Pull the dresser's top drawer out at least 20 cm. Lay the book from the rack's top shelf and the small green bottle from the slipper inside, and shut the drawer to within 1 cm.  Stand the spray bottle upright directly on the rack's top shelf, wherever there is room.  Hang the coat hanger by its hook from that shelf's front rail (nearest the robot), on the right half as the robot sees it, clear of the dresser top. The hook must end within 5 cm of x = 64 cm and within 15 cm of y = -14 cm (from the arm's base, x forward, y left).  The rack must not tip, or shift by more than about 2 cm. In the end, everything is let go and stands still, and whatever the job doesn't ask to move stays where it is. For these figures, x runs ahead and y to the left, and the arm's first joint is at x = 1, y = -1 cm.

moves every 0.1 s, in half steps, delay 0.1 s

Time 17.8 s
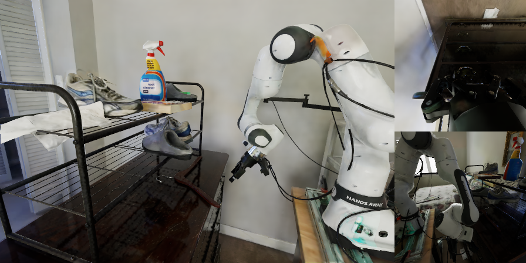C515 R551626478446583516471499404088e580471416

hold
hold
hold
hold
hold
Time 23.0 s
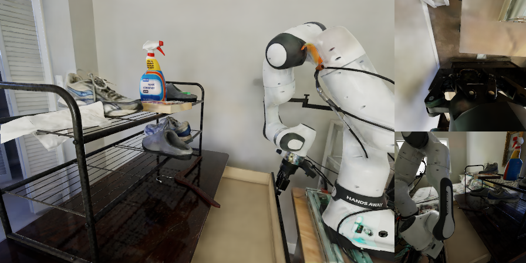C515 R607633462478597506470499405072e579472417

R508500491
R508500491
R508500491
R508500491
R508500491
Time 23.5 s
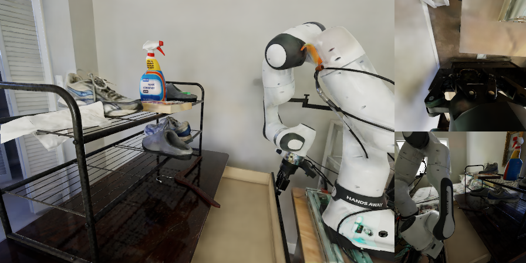C515 R607633462478597506470499405072e578472416

R507500492
R507500492
R504500492
R502500493
R501500494
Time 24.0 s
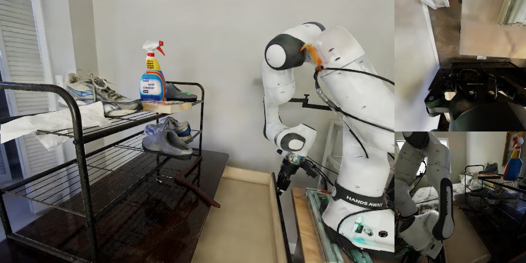C515 R608633462479597506470499405072e578472416

R498500494
R496500495
R496500495
R496500495
R496500495
R496500495
R496500495
R496500495
R496500495500498500517
R496498495500498500517
R496500495500498500517
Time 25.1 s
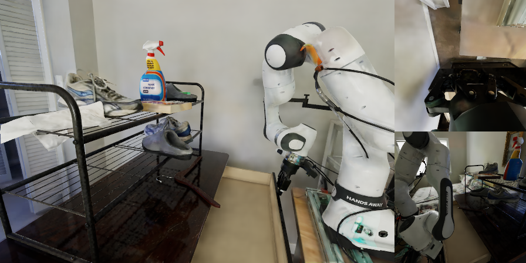C515 R608633461479598506470499405074e578472416

R494498502501500502512
R495478516
R499456526503500500500e529462479
R502436526498500497500e550442466
R501422522494502495500
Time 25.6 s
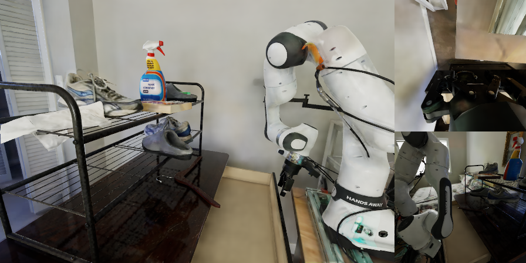C515 R611631459481598502472497404088e581469414

R491418519491504494500
R486420515491506494500
R481426514490508497500
R478434514492510499500
R463446517490514507500
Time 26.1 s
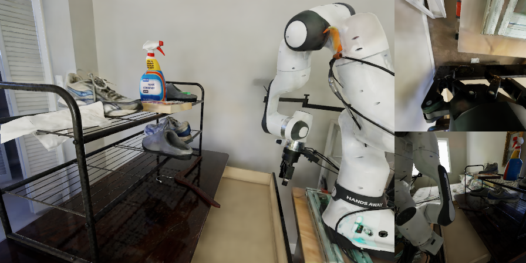C515 R610618460485599493473489404088e592459408

R449454522489518513500
R417464529486526528500
R388470537482532540500
R362472552478540551500
R347472565477544557500
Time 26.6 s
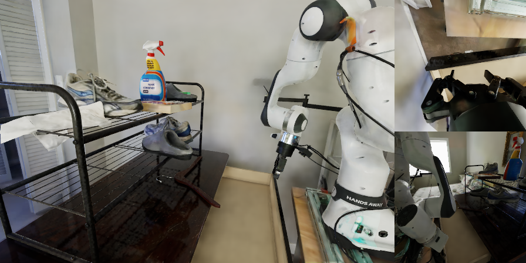C515 R594612459467593484465472410088e599455406

R343472570474546559500
R346476568473546557500
R354470558468544551500
R361464547464540549500
R369446531458538544500e485524533
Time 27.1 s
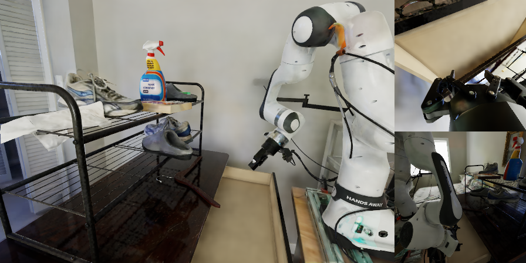C515 R564605464430569482460442429088e597458411

R377428521454536542500e501512524
R387406508448532538491
R394384498446530537491
R401362486442528535489
R406346477439528535500
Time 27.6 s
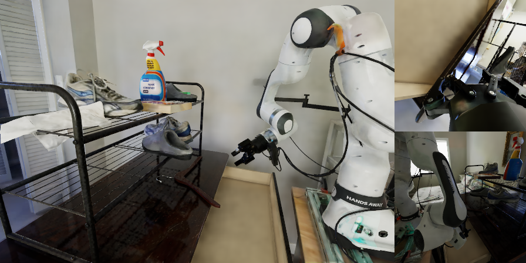C515 R545592460415547477466417456079e598458413

R410338469436528535492
R413332462436528535500
R414332457434528536492
R412332455433526534500
R415336451435524533492
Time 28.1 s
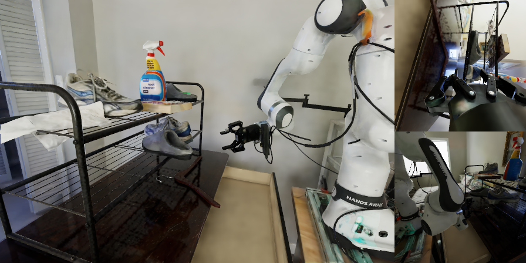C515 R526563450404516477483401500066e613450404

R415338451439524532500
R413350442461524524495
R414364434482524516500
R417384424508522504500
R422396421528520497500
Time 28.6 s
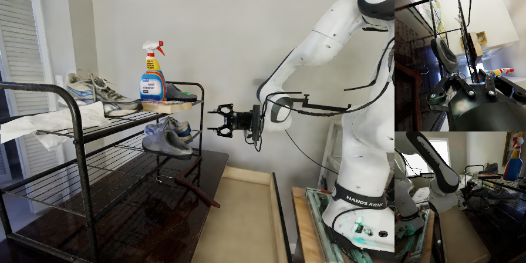C515 R510540438401500485497402522061e628447395

R439418433535518494500
R451434447534516495500
R471460477523512498500
R484478499513510501500
R490490517506508501500
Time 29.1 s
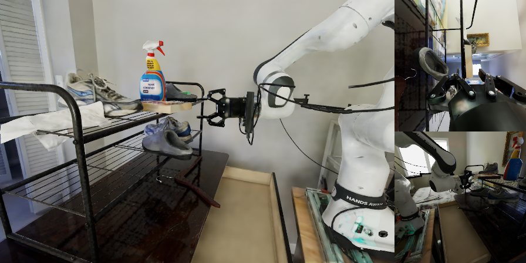C515 R500527423400505492495400504060e642447387

R493496520503508500500
R491496522501508502500
R490494520501506502500
R490496517
R492496513
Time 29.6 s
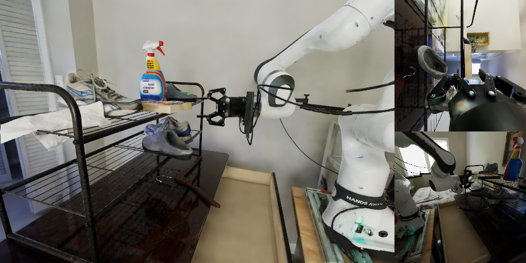C515 R500527424400504494496400503060e643447387

R491498512
R493500510
R495504506
R496504505
R500504503
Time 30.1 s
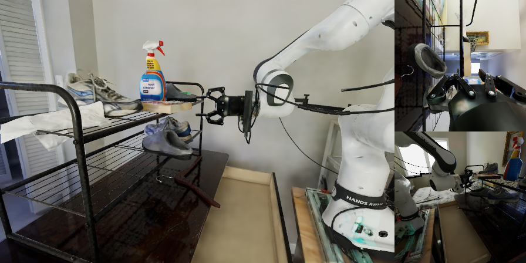C515 R499527425400504495496400502060e642447387

hold
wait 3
R482498499
R460498497
R442498495500500500492
R427502489500498500492
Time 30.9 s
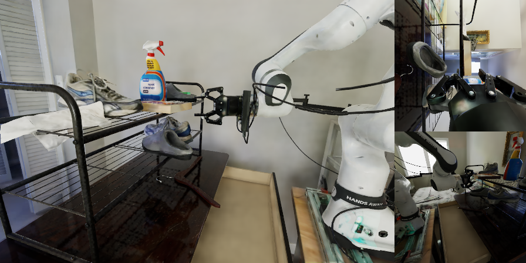C515 R497526427400504496496400503059e639446387

R421506486500498497489
R419508485
R439510488
R460508490
R478506494
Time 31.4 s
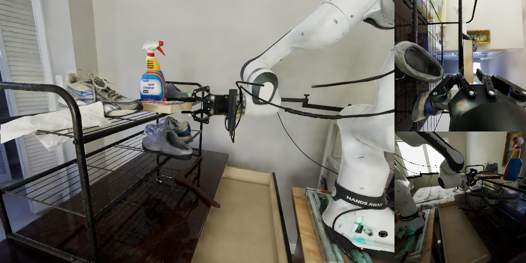C515 R486527425400504496495400503048e630446389

R491502494
R494500492
R496498491
R496498491
R497500492
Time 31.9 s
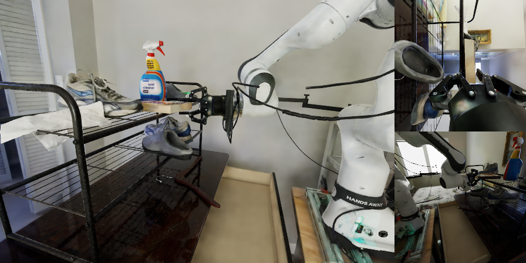C515 R485527425400505496495400503048e627446389

R499500496
hold
hold
hold
R500498500500500500460
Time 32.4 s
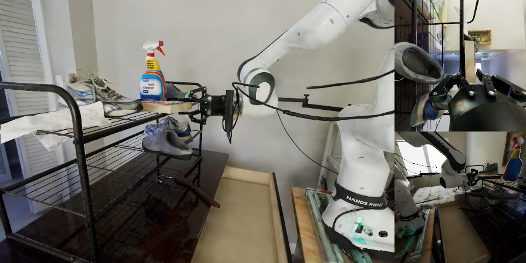C515 R484527425400505495495400502048e627446389

R500498500498500501460
R500498500498500501460
R500500500498500501465
R502498499500500503474
R502498499500500503474
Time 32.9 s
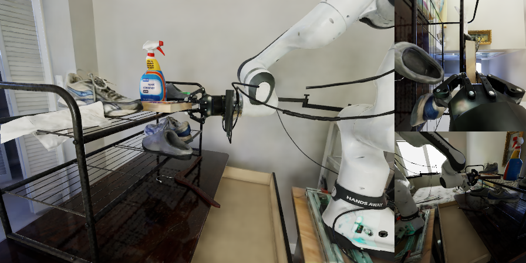C515 R484527425400505496495400502026e628446389

R518478494501500502475
R535456490
R551448492508494504490
R564440493516490508490
R576446502528480514490
R583456516539476519490
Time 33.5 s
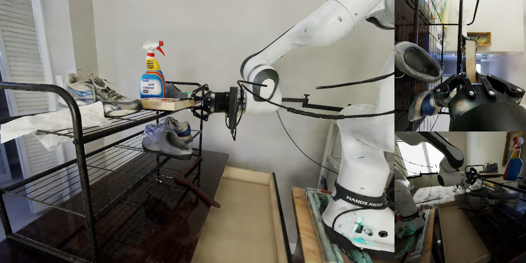C515 R489523424400506492495400496026e634446388

R592462527551470525490
R596466529558464529490
R599472524561460529490
R599476519562458527490
R598484512557458517490
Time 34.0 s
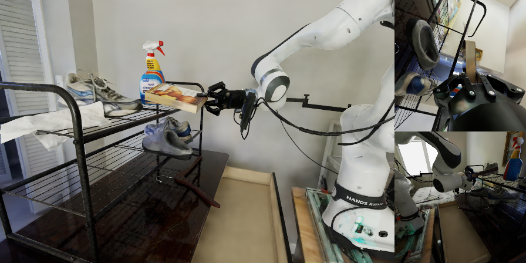C515 R503520431403500475509407465026e640447388

R595494507553456511490
R594502500548456497490
R594510496543456488490
R598520488537456476490
R602524480531458468490
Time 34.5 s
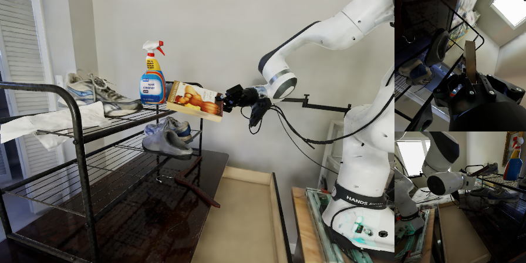C515 R521524432415517450521424438026e643447388

R606532472523460453490
R611538466519464444490
R612542460517466435490
R612544457516466431490
R611550458515468429490
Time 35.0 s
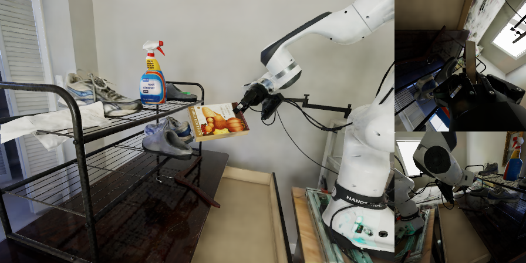C515 R540535427441551438512429430026e645447384

R606558462512472429490
R594574469502476432490
R584590476493480433490
R565614484479484434490
R551634492470488435490
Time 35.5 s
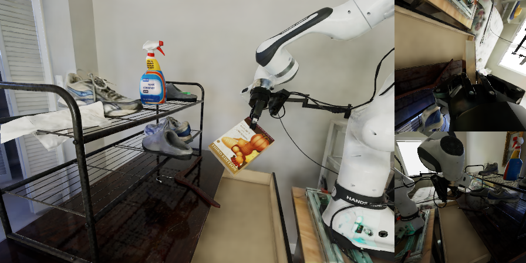C515 R554550420475570433496430429026e638447386

R534650500459492438490
R524660505455494439490
R513662508457496448490
R503662508458498456490
R502654509468498469490
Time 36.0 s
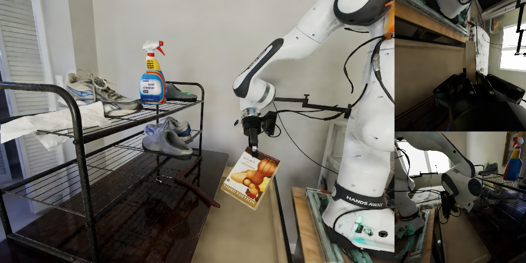C515 R559579419496559419473421444026e609452403

R502646506475498479490
R502628506482498486490
R502614506487498492490
R502588506492498496490
R502566506
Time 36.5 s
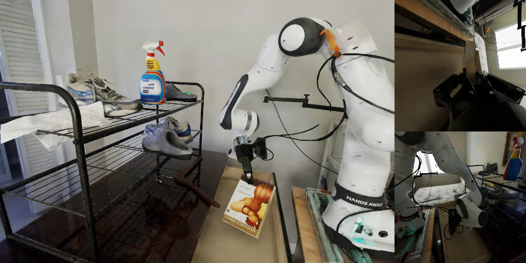C515 R559605419503551414466420451026e585468417

R502546506
R502534506
R504516505
R505508504
R504506502
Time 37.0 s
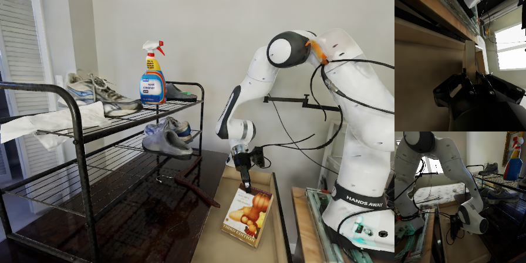C515 R559612419503550413467419452026e579474420

R504506502
R504506502
R504506502
R504504502
R503504500
hold
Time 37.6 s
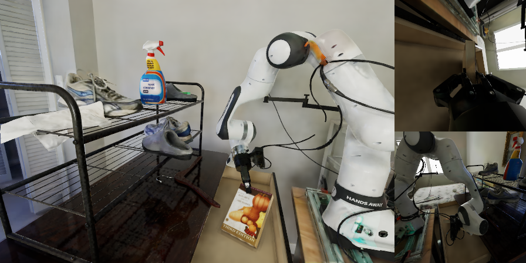C515 R559612419503549413467418453026e580475421

hold
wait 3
R507514502505496506490
R514526505509492513490
R520540507513488521514
R525554511516484525510
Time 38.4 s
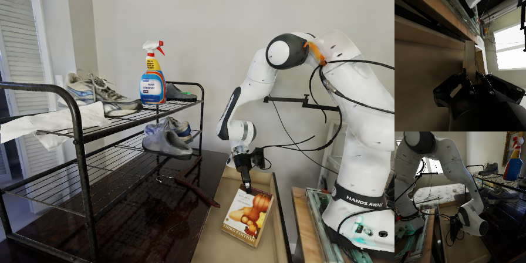C515 R559613420502549413470417452026e579476422

R530564510519484526528
R532558504517482527522
R530546500513482528533
R528538501511484529525
R525530504511484529532
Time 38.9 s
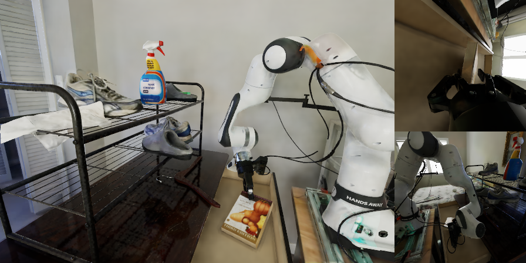C515 R563626422504559419487420441065e577479423

R526528505511486529523
R526516518509490523514
R525504531506492515505
R524494542504496512500
R522488551502496509500
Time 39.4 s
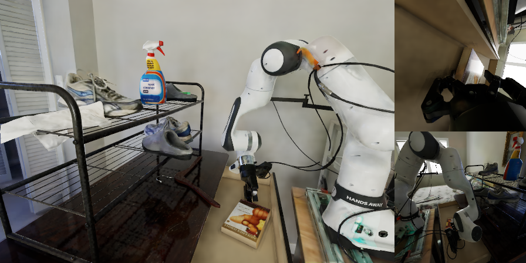C515 R567631426501563422497422437088e578480425

R522472546502496506500
R522454536501494504500
R519416523498492504500
R515380517498492504500e560420466
R511336515498494504500e585392447
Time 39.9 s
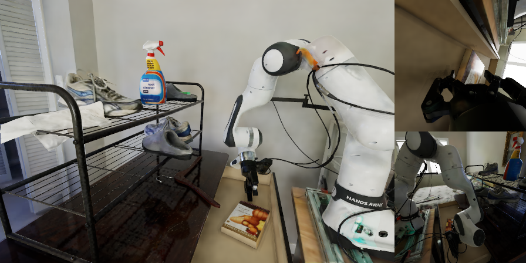C515 R568627433500564423498423436088e581478426

R508304514
R504290519505502506500
R499290523510504510500
R487304537516510515500
R477318547521514519500
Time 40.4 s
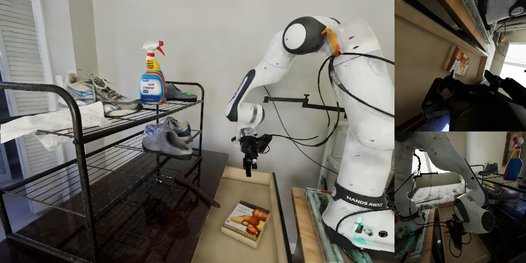C515 R565598441498566424501424434088e594463418

R463334562527518527500
R454344573531520529500
R446352585534522532500
R435358595538526534500
R432362600539526536500
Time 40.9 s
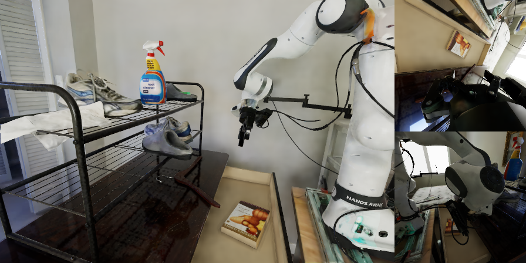C515 R552567459475577442503440420088e612451406

R430364601537526537500
R430364601537526537500
R430364604537528537500
R427364600539528536500
R423364594540528535500
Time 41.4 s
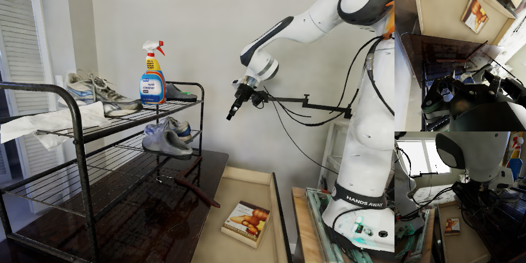C515 R537542480448579469499462407088e621448399

R414362586541526532500
R408362577541526532500
R404362573541528529500
R403362571541528529500
R403386564541528525492
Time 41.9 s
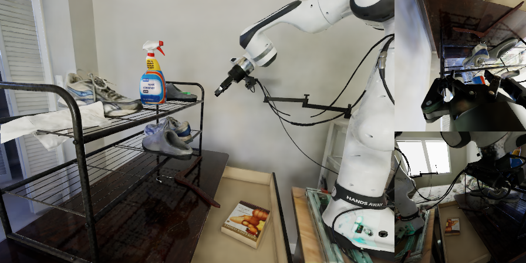C515 R521520496431572497487484402088e623447396

R403408557538528522492
R396456551536528516462
R387494548534528510469
R396520544531524505460
R409532542529520499463
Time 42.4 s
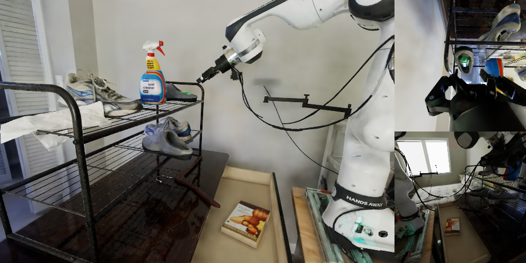C515 R498508505425559528468504405059e616448396

R444520536522512499472
R474504529516506498482
R497488522512500499491
R506480515510498500500
R510480510510498500500
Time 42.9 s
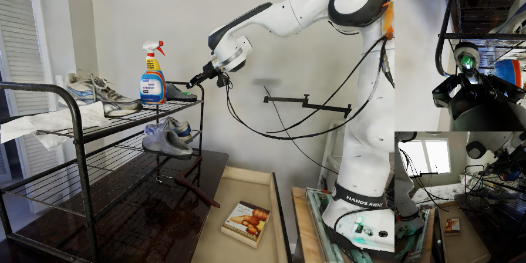C515 R490512508427558536462510408031e606450399

R512484509509498498500
R512488506506498498500
R508492501
R506494498
R504498495
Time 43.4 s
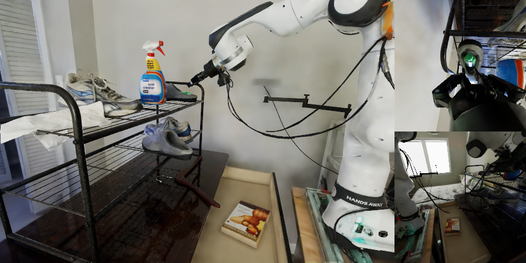C515 R491510510427557538463513408031e607450399

R502500493
R502502493
R501504494
R501504494
R502504493
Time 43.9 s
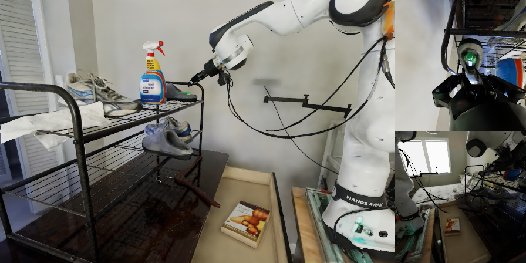C515 R491510510427557538463514408031e607450399

R502504496
R502502496
hold
hold
hold
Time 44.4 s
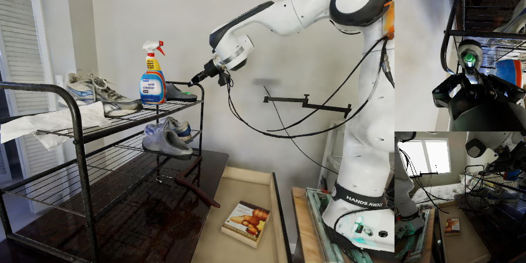C515 R491510510427557538464514408031e607450399

hold
hold
hold
hold
R500514503498502501500
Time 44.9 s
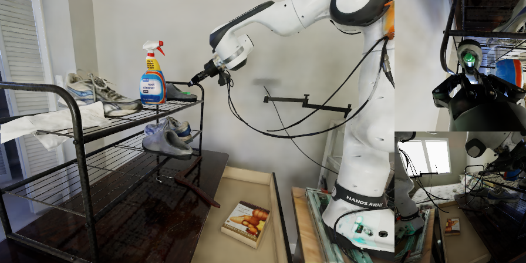C515 R492510509427557538463513408031e607450399

R498524504
R496536505495504504500
R494540509495506504500
R491544512497504502500
R489546515497504502500
R489546515500506503500
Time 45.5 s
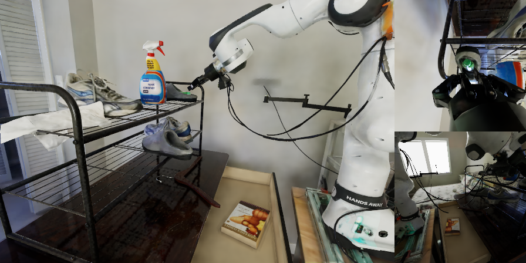C515 R492516509427558536460507409031e606450400

R487544517500506503500
R489530518
R489516518
R490510517
R490510517
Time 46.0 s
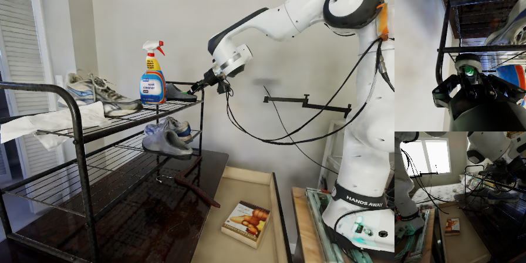C515 R492521509427558536459504409031e604451401

R490510517
R490510517
R489508515
R492506513
R494502509
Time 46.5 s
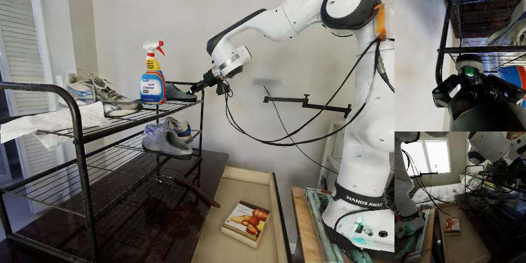C515 R491522510427558537458506409031e603452401

R498496507
R502494503
R503494500
R504494499
R503496498
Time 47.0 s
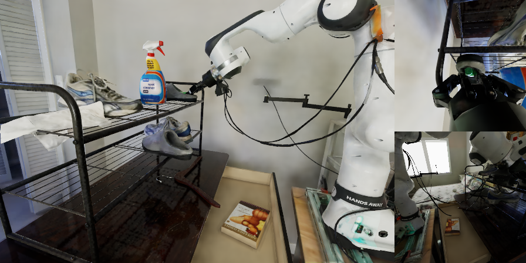C515 R490523511428558538458507410031e601453402

R502496496
R502496496
R502496496
R502498496
R502498496
R502498496
R502498496
R502500496
R502502496
R502502496
R502504496
R502502496498500501469
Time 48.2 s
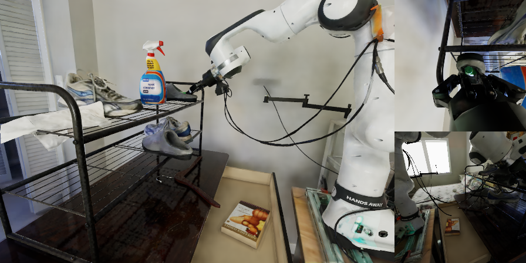C515 R490522512428557538458507410031e602452402

R502502496498500501469
R502500496500498500472
R500500497500498500477
R509480496500498500477
R516458495500498500477
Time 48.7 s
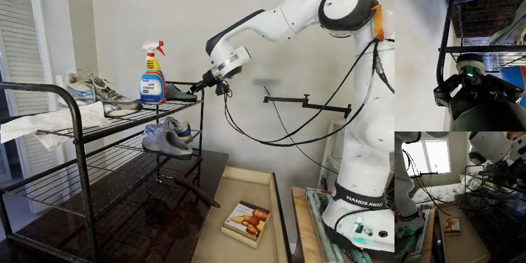C515 R491522511427557538458507410023e602452402

R532448494
R550446493
R585450487
R613452482494500499490
R639472470486502505490
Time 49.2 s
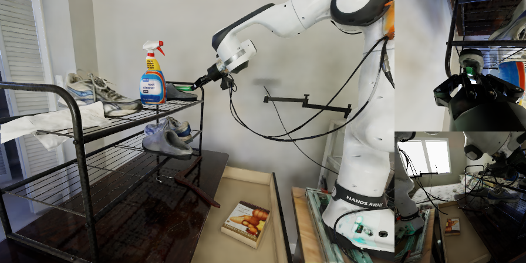C515 R500513511428556540458509410023e612449397

R654490456479502513490
R655532441469502522490
R648566431464504532490
R634596422464504529490
R620612420467504522490
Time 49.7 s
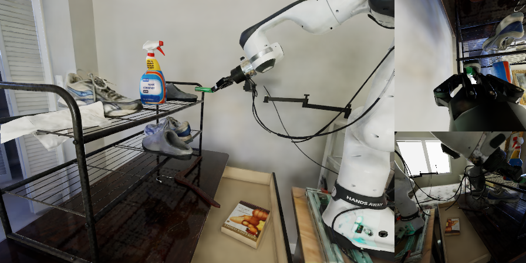C515 R528519504422553534454488412023e630446390

R603624417473500507490
R591628418480500497490
R584632421486498488490
R580634424488498484490
R582636430490500480490
